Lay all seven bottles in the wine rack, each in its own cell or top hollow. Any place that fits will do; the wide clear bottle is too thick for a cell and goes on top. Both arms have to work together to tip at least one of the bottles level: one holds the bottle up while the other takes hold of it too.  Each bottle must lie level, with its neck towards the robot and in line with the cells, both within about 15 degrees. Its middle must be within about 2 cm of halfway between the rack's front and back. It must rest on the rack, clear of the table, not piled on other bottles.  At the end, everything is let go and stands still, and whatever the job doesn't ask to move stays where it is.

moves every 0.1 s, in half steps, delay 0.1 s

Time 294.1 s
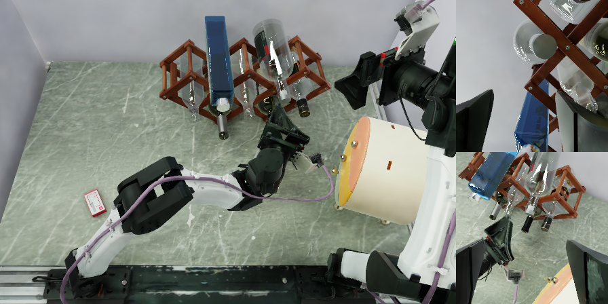C558 R565624372454532583588501548086 L539684393535493593490599512067

L502508502
L502508502
L502506502
L502506502
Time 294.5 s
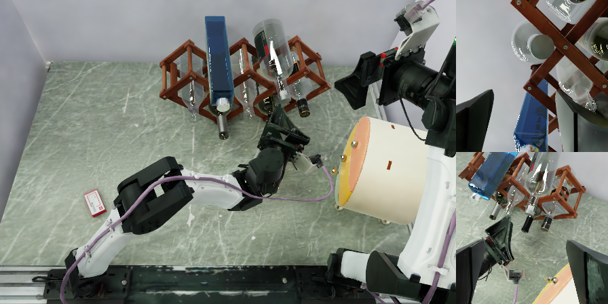C558 R565624372454532583588501548086 L539684393535494593488599511067

L500504502
hold
hold
hold
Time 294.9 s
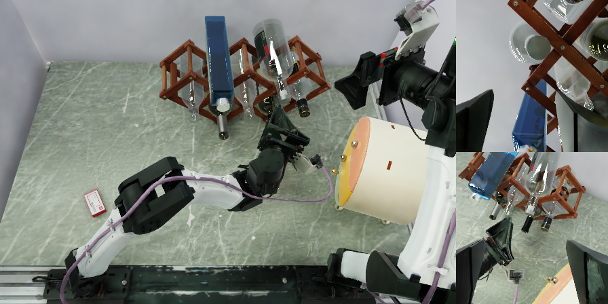C558 R565624372454532583588501548086 L539685393535494593488599511067

hold
hold
hold
hold
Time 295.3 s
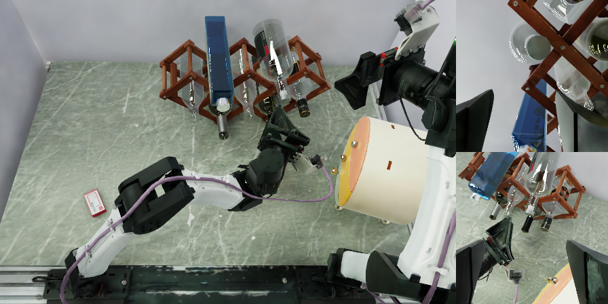C558 R565624372454532583588501548086 L539685393535494593488599511067

hold
hold
hold
hold
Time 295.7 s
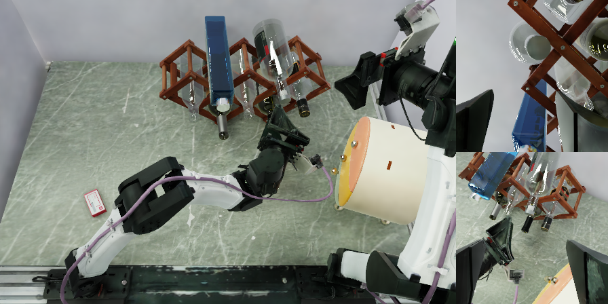C558 R565624372454532583588501548086 L539685393535494593488599511067

hold
hold
hold
hold
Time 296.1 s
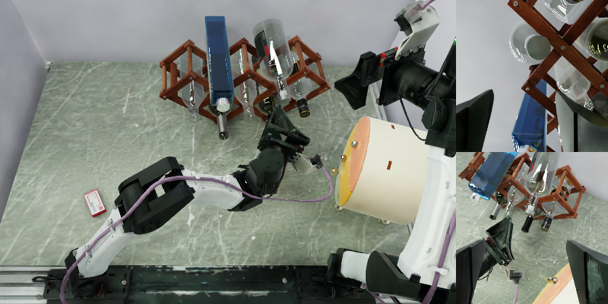C558 R565624372454532583588501548086 L539685393535494593488599511067

done
